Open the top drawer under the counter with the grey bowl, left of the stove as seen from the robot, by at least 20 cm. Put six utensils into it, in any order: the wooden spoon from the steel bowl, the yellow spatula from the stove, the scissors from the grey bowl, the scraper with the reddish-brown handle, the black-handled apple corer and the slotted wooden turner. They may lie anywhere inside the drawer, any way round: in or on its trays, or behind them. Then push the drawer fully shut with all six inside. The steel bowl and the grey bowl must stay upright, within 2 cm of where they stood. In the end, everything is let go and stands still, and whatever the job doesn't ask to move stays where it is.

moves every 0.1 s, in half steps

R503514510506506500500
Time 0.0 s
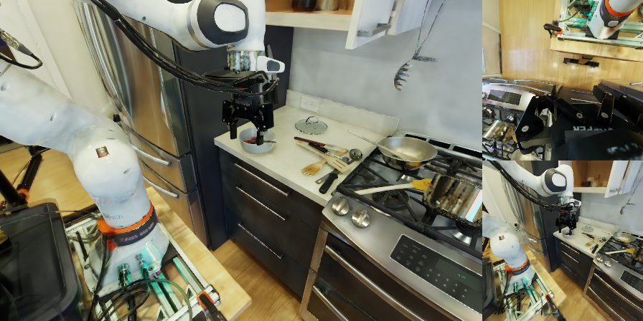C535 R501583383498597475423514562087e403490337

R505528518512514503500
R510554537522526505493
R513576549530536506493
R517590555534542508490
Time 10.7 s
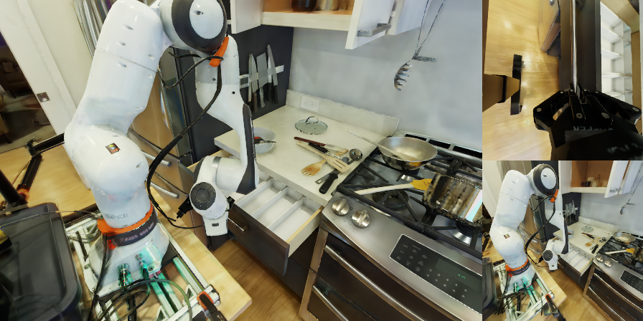C535 R478679408506583556564454561013e470511393

R450500455489498513490
R450500455489498513490
R450500455489498513490
R452500457489496513490
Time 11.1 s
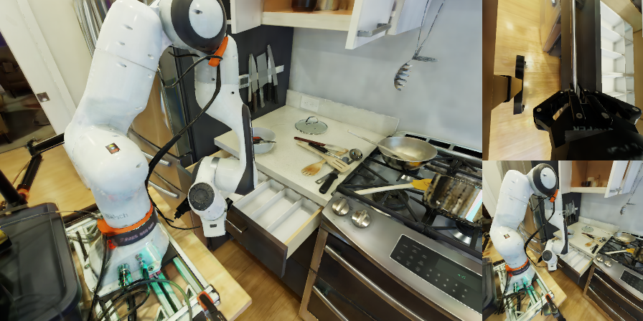C535 R476679407505584555565456562013e469511393

R456500462489496513490
R460500464491496512490e498492492
R464500468491498512490e498494492
R466500470491498512490
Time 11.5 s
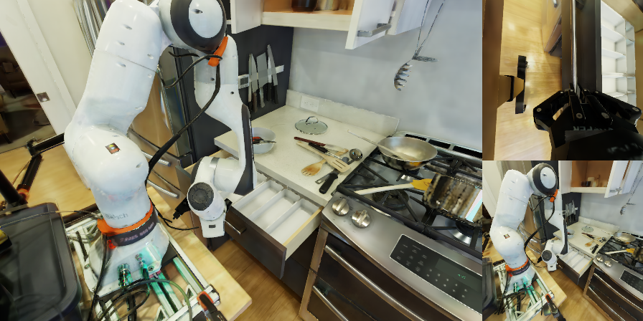C535 R475679406504584554565457562013e469511392

R466500470491498512490
R466500470491498512490
R468500470493498510490
R467500472493498510490
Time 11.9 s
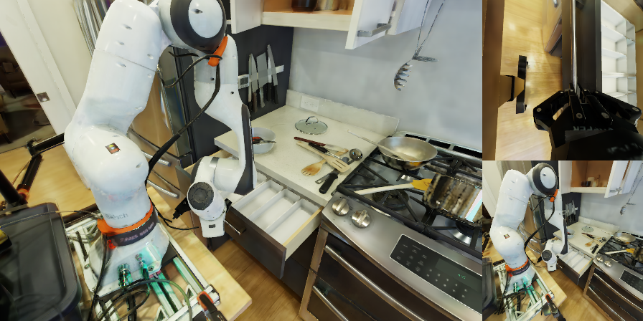C535 R475679406504584554565457563013e469511392

R483500485496498506514
R498500498500500500500
R498500498500500500518
R498500498500500500510
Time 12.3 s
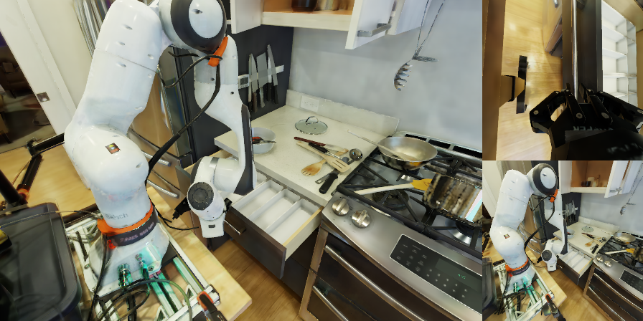C535 R475679405504584553565457563028e469511392

hold
hold
hold
hold
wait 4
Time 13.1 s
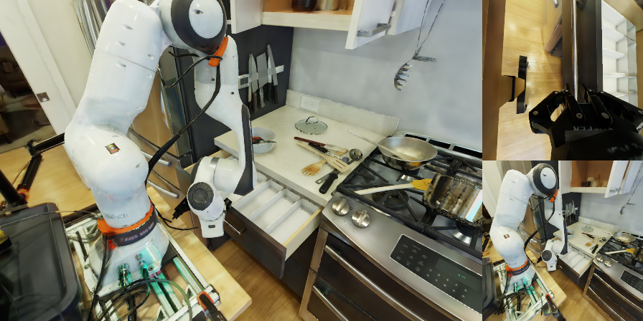C535 R475680405504584553565457563031e469511392

R501480488
R499462476
R497434476496500504500
R499404478494498508500
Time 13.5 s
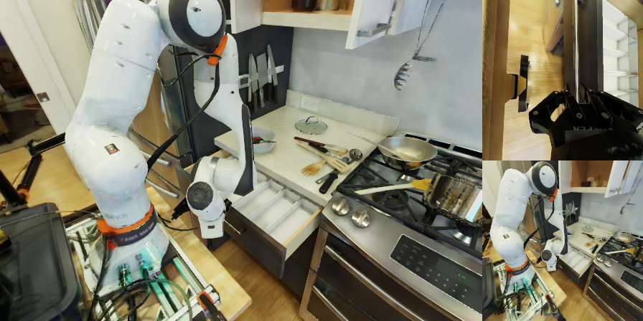C535 R474679403504585552566458563031e469510391

R506368502489498513500
R513342525487500519500
R523342553485500519505
R530350570483500517505
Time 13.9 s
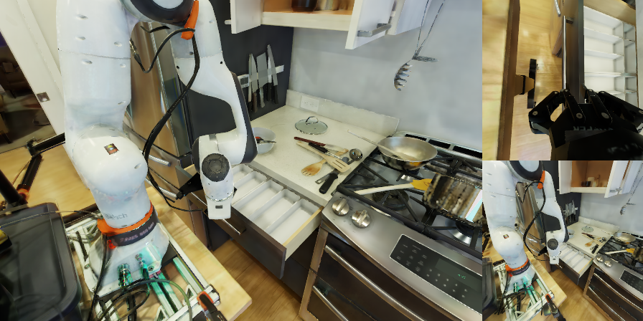C535 R478662406493589545568471567034e455496379

R532370580481502517505
R532386586481502519500
R531404592477502519500
R539416598475504519500
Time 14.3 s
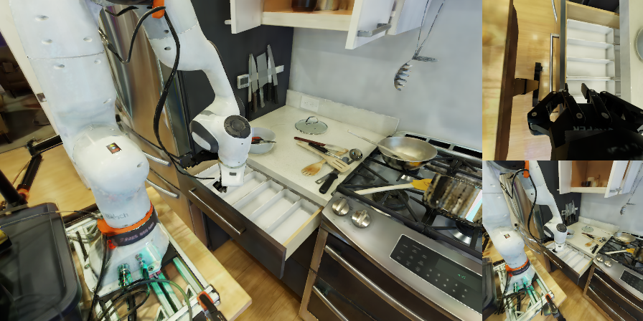C535 R484647417485592537569483570037e443489370

R548428619470508506500
R549438637466512494500
R548452651465514486506
R546468653463514480506
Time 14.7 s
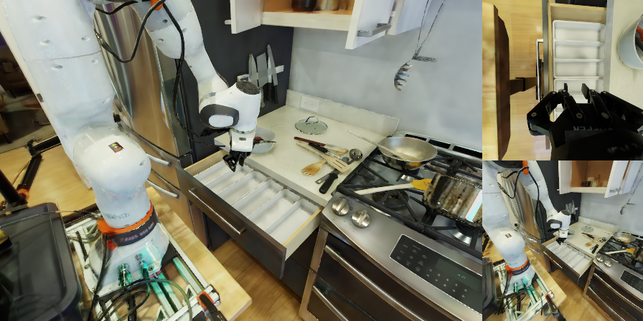C535 R492637435489597523572492569042e441489371

R536488614471512484505
R542498614471512482500
R552504619467514482500
R561500633461514480500
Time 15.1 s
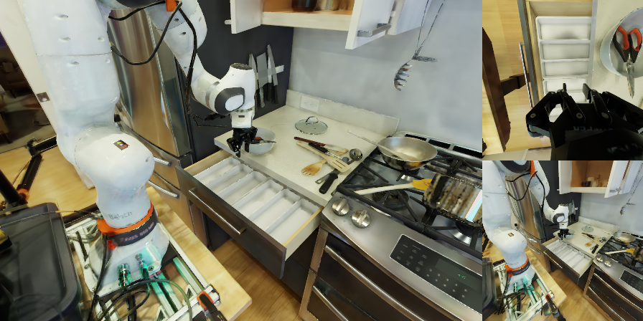C535 R498634453499599510574494567044e443492379

R564496648457516478500
R570494652455516476506
R574496652455516474506
R573498638457514474506
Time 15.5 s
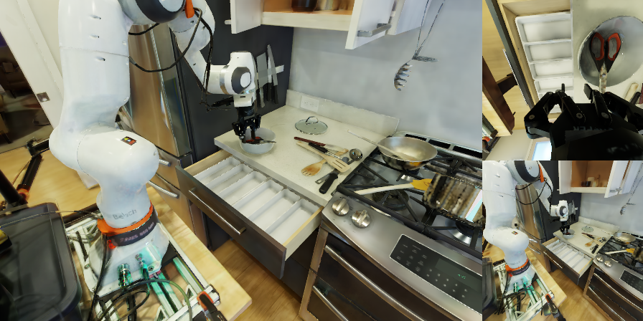C535 R504631471507600494577498563050e447499393

R570500624461512474500e523608631
R563502601467510476500e520602611
R556500585471508478500
R543498566475508481500
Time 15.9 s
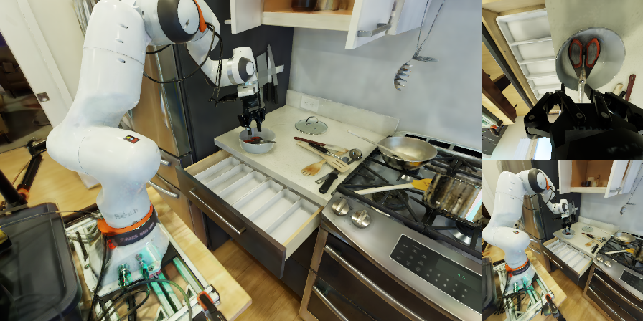C535 R512631488515597479580501560052e450512409

R533496556479506483500
R526494543483506485500
R522494535485504485500
R517494521487504485500
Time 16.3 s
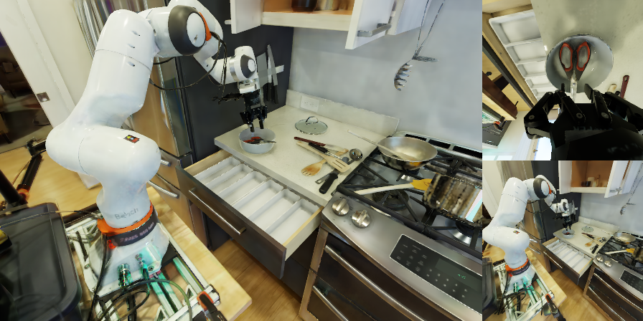C535 R515631494517595474581502559052e451519414

R513494513489502487500
R508492504491502487500
R506492502491502489500
R504490498493502490500
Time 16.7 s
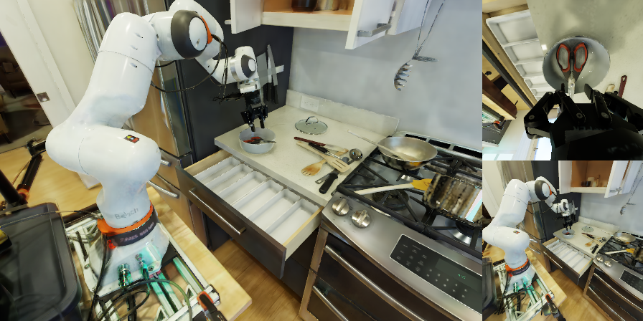C535 R516631495518594472581502559052e452522416

R504490498493502490500
R502494500494502492500
R500496500494502494500
hold
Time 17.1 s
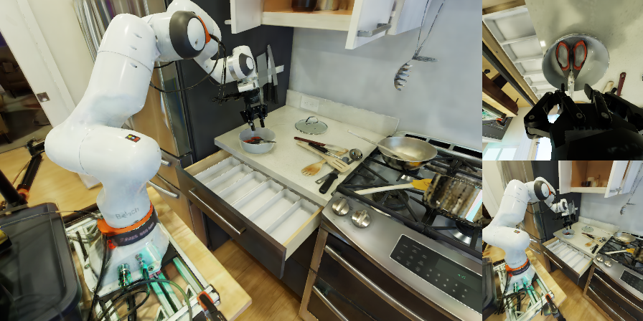C535 R516630495521593469582500558052e450522417

hold
hold
hold
hold
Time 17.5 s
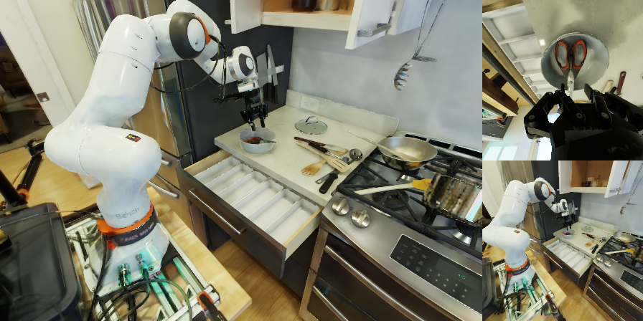C535 R517630495522592469582500557052e450523418

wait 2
R506518492502494502500
R515538485502490502500
R521558477502488502500
R525576473502488502500
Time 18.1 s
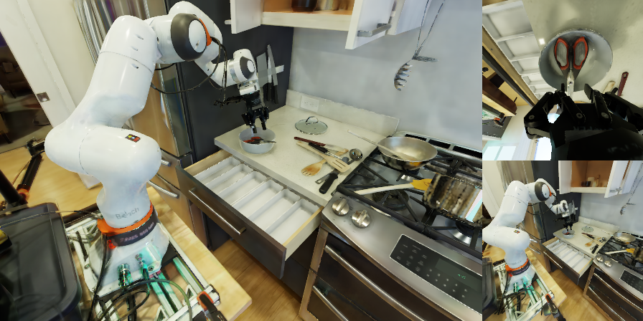C535 R518634493523592468581500559052e451524418

R521576473504490502500
R517570477504492502500
R511554481504492502500
R507542482504494502500
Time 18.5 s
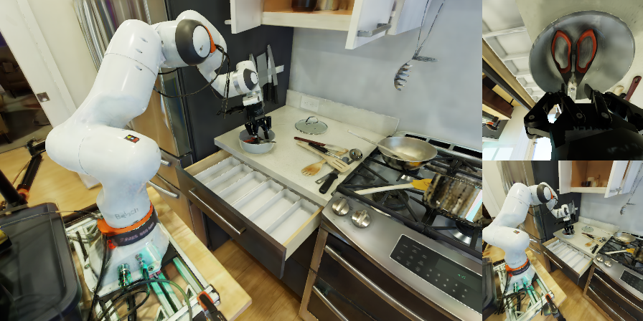C535 R521644490523592468580501560052e453527419

R503526488504494502500
R500514492504494500500
R500506496506494500500
R500504498506494500500
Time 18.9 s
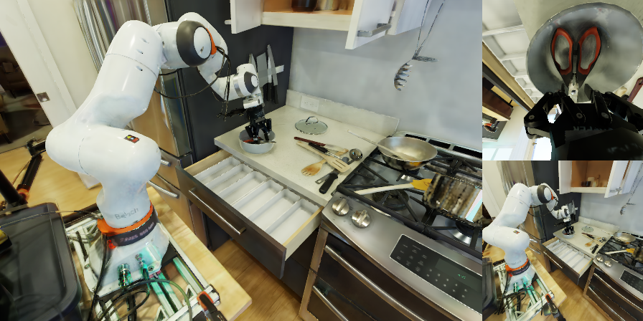C535 R522646489523592468580501560052e453528419

R498504496504494502460
R498504494504494502460
R498502494504496502460
R498498494504496500461
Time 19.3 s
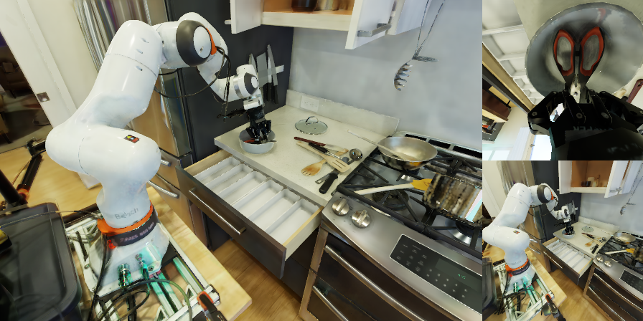C535 R522647489523592470579500561036e453527419

R498496494502498500463
R496496494500498502464
R496496494500500502464
R496498494
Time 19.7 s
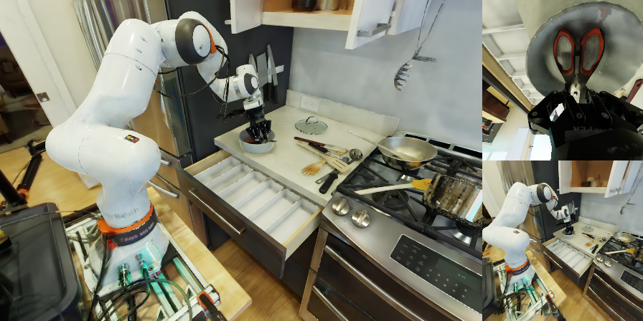C535 R522647489524593471578500562036e453526418

R498498496
hold
R498498502
R498484504504500504490
R496468504510500507490
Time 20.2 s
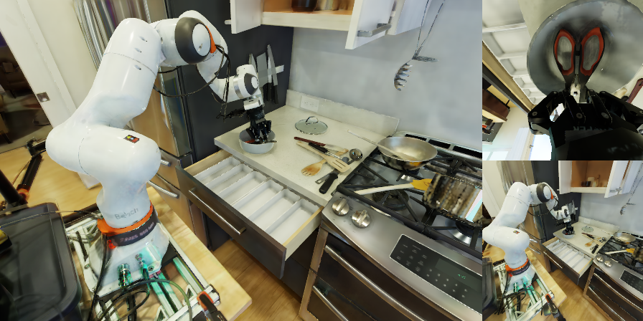C535 R522646488523593471578500562035e454525417

R494452502521500515490
R490442501531502526490
R486442497534502530490
R486444493535502528490
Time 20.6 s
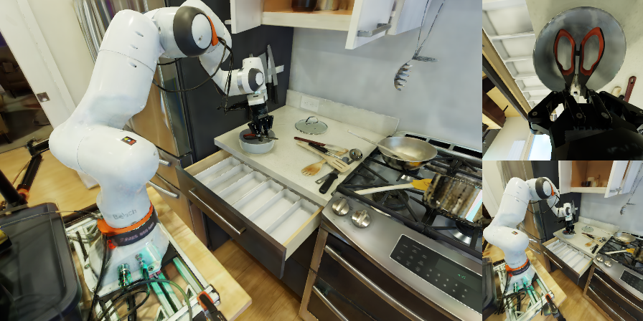C535 R522641489516597481578500563035e456519412

R484454495529502524490
R480466497525502519490
R480476501519502517490
R482482505517502515490
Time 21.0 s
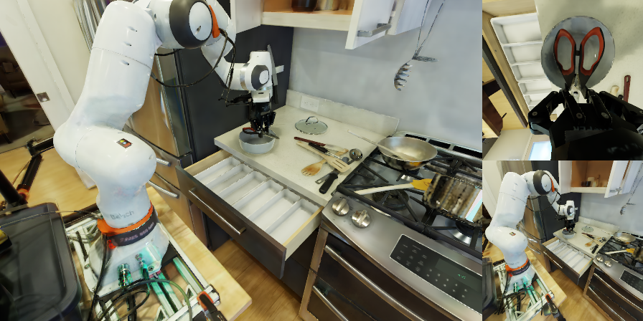C535 R521634487506600494578500563035e458512404

R486486507513502513490
R490488507511502511490
R492490508510504507490
R493492510508504504490
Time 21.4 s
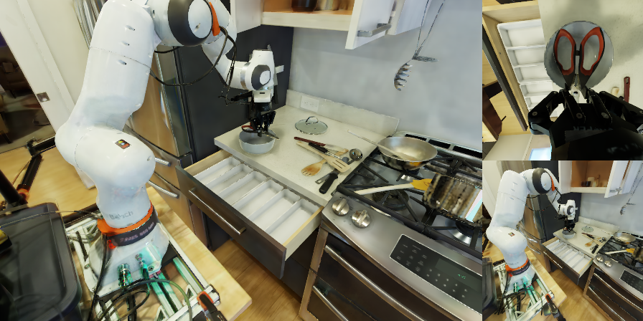C535 R521633487502600497578500563035e458511402

R493494510506504504490
R493496510506502504490
R495496510504504504490
R497496510504504504490
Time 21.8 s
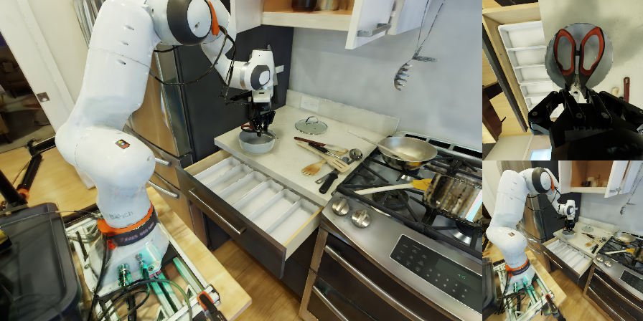C535 R520633487502600499578499562035e458510402

R500496508
R502498508
R502498506
R502500506
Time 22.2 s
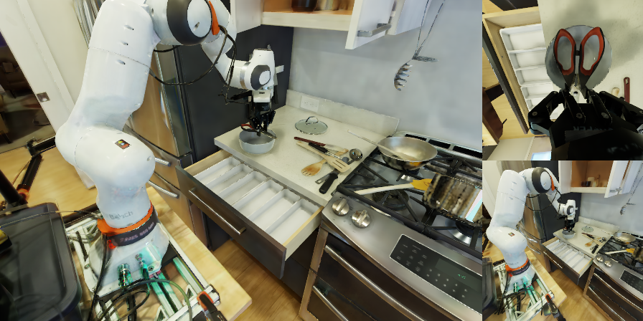C535 R520632487501600500579500562035e458510402

R502500504
R502500504
R504500504
R504500504
R502502502
hold
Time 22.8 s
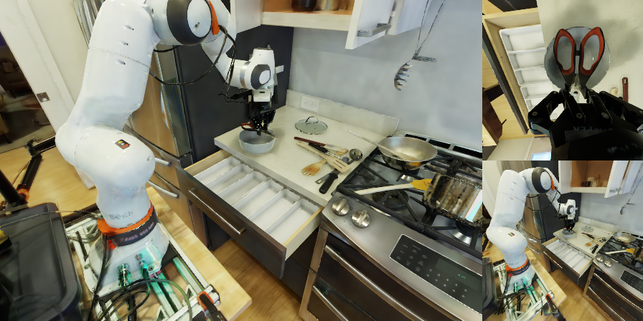C535 R520632488501600500579499562035e458510402

R500504500
R500504500
R500504500
R500504500
R500504500
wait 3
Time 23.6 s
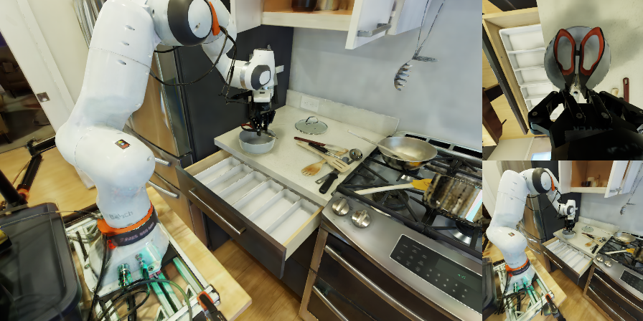C535 R520632488501600500579500562035e458511402

hold
hold
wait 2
R487502477
R476504457500498502490
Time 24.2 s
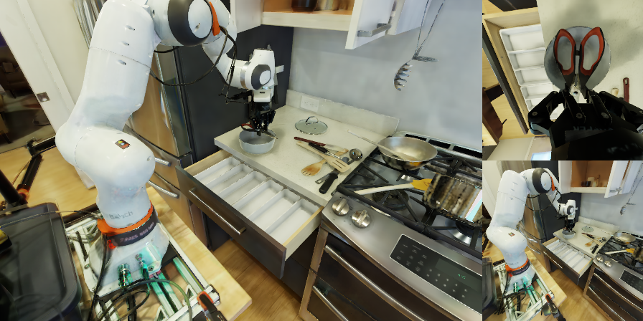C535 R520632488500600500579500562035e458511402

R454506419
R434504386500496502490
R419498362502494500490
R410492349502494500490
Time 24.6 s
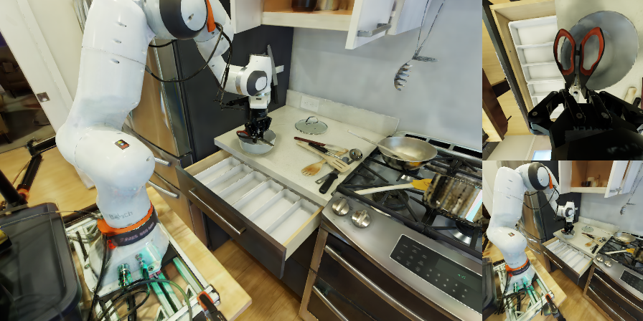C535 R513636475498600496578504563035e456506397

R404490343502494500490
R404490341504494500490
R406500343504494498490
R408510345504494498490
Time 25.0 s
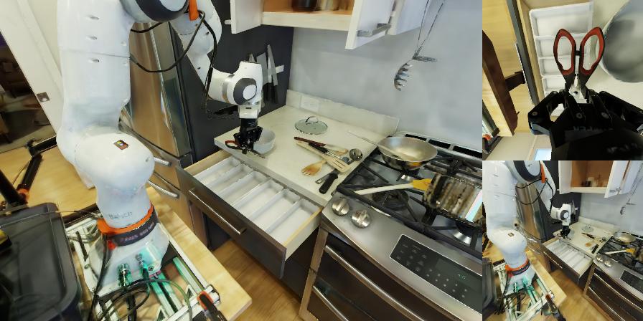C535 R501638455496600494576507565035e450497387

R414538355504494498490
R423560368504494500490
R439590395504494500490
R456612420504494500490
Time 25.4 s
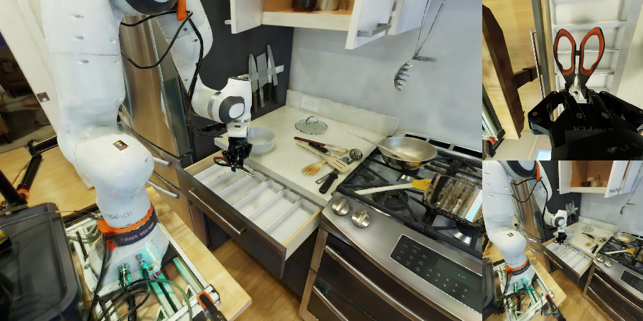C535 R491648438494600493573509567035e448495384

R475628451502494498490
R487640473502494498490
R497634488
R502622496
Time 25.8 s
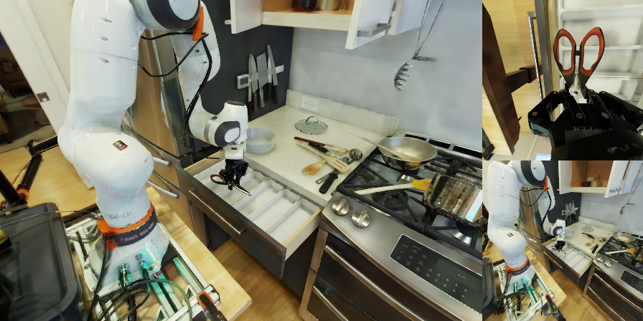C535 R487664433494600493572510569035e454501392

R506598504
R507578510
R507558510
R507544510
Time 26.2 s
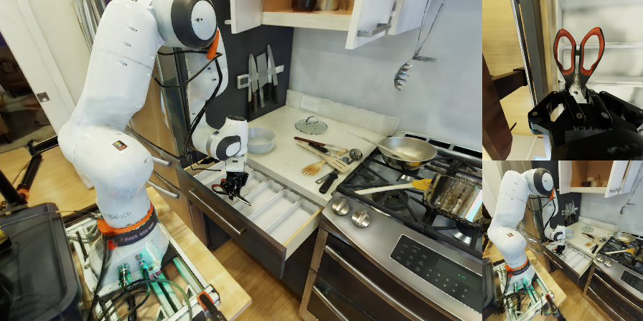C535 R487679432494599492571510569035e462512401

R506532506
R506524506
R504514504
R502506504
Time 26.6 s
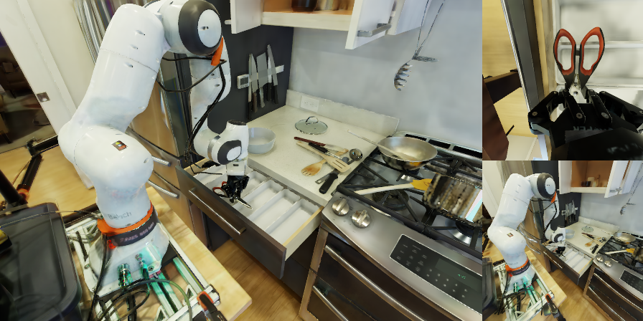C535 R488682433494599492571510569035e463515403

R502502502
hold
hold
hold
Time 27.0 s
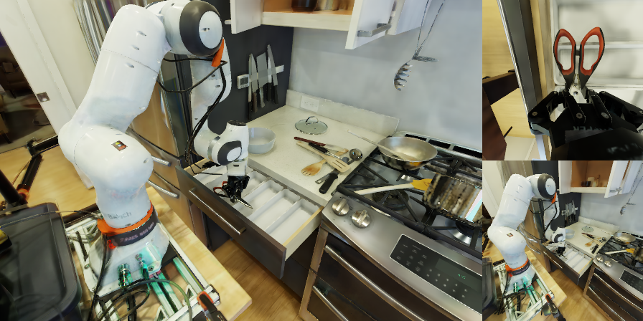C535 R489683434494600493571509569035e464516404

R496498496
R494498494
R494496494
R496496496
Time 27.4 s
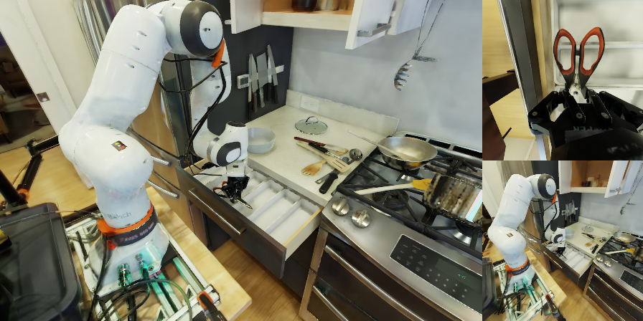C535 R488683433495600494571508570035e464516403

R498496498
R500494500
R500494502
R500494502
R500494502
R500494500
R500496500
hold
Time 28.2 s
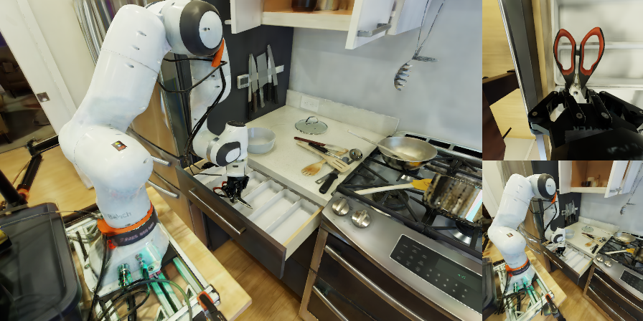C535 R488683433495600495571507570035e464516403

hold
hold
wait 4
R500500500498500502515
R500500500498500502515
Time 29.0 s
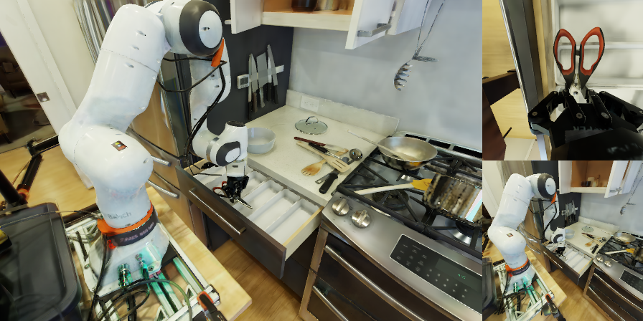C535 R488683433495600494571507570038e464515403

R500500500498500502515
R500500500498500502509
hold
hold
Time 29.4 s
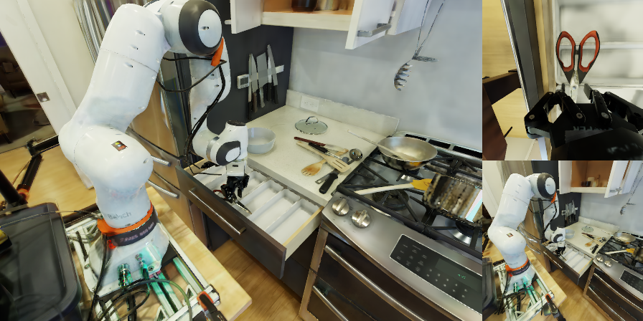C535 R488682433494600494571508570050e464515403

hold
R502502502
R504502502
R504502504
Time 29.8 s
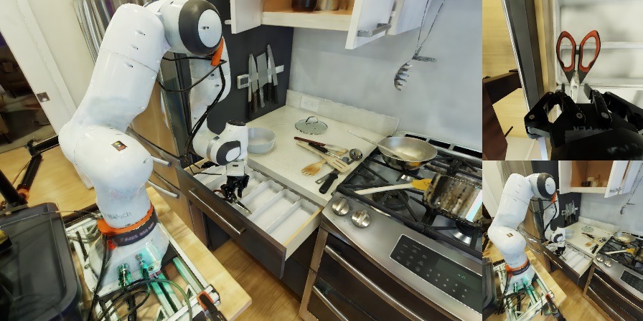C535 R488682433494600494571509570050e464515403

R504502502
R506478498
R508452494
R513406491502500498500
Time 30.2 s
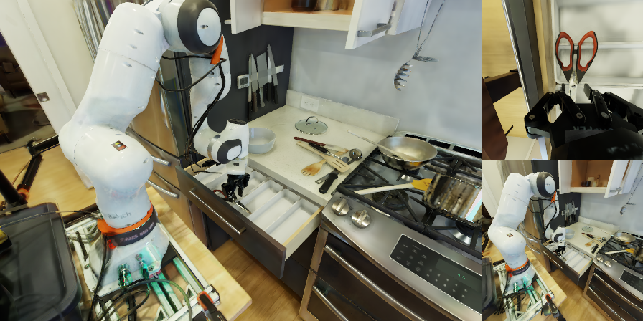C535 R489680434494600493571509569050e463513401

R517368485
R531344484504502494500
R543332484504504494500
R568352500506506492500
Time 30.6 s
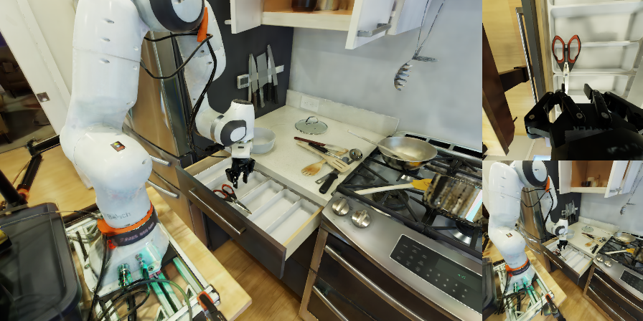C535 R495660435495600496573506568050e456501390

R591378515506506492500
R612420532504504492495
R630454549504504492495
R641480562502504494495
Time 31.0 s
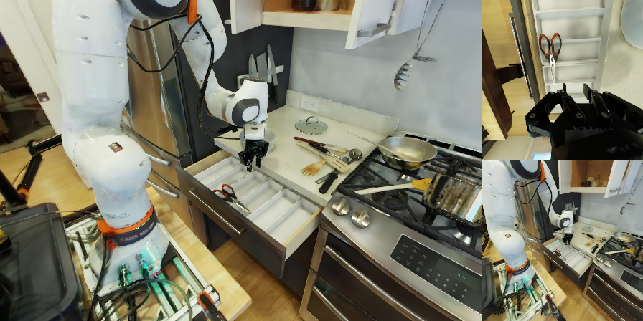C535 R511644440499600500575501566045e453497383

R649498570502504494500
R652510576500504494500
R656518578500504494500
R656520580500504496500
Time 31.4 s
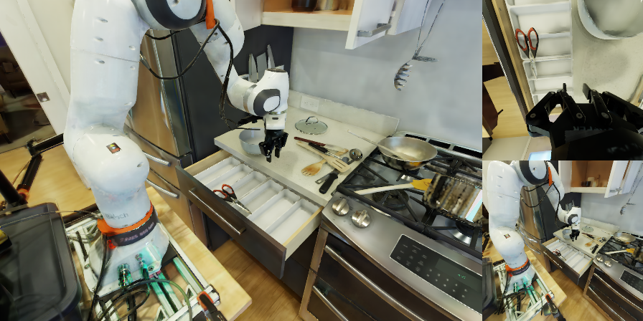C535 R528640448502600502577497564044e459501387

R658520582502504496500
R660518583502504496500
R660518585502506494500
R660518585502506494495
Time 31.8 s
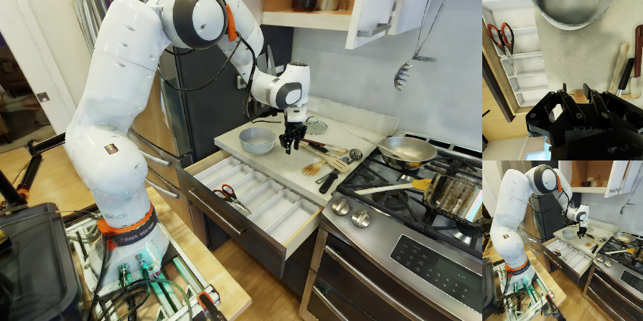C535 R549638459504600503578495562044e468511393

R658520586502504494495
R644524580502504494500
R630526571502504496500
R609530560
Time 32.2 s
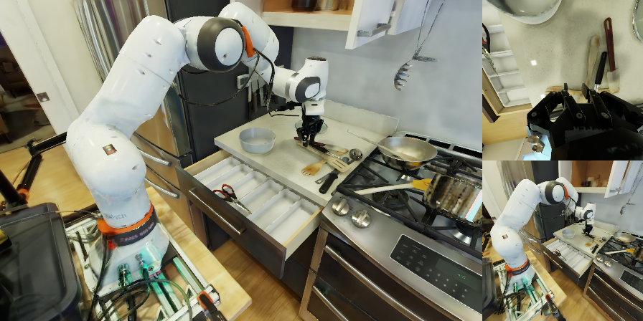C535 R570636469506600505580492559039e478525399

R593530553500502496500
R576530544
R562530537
R548530531
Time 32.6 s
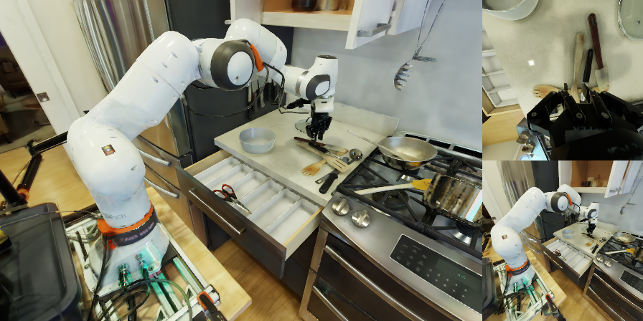C535 R580636474507600506580491559039e483536401

R541530526500502496500
R529530520
R521530513
R514528509
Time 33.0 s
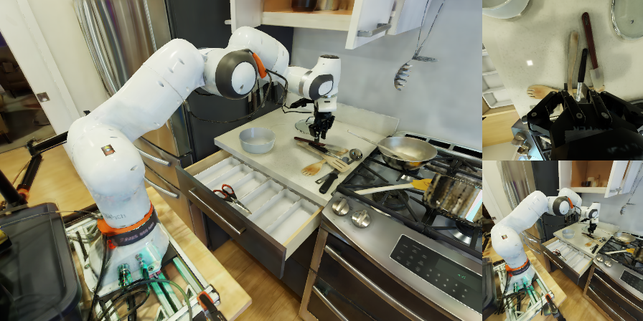C535 R583636476508599506580490559039e485541402

R510528507
R508528504
R506528504
R506526502
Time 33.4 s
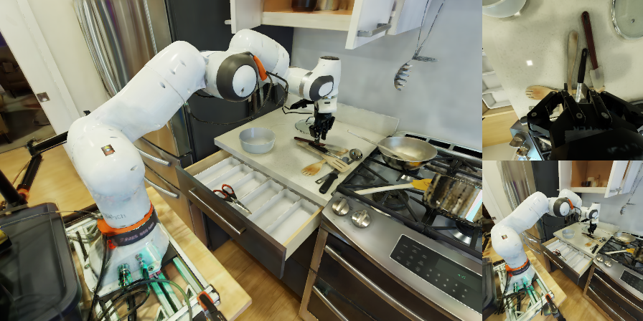C535 R584638477508599506580490559039e485543403

R506518502
R504508502
R502500504
R500494504
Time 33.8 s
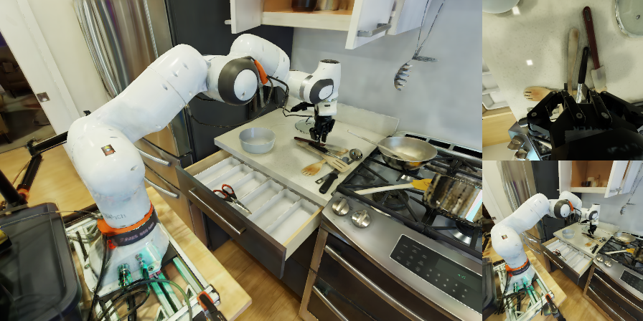C535 R584640477508600506580490559039e486545403

R500494504
hold
hold
hold
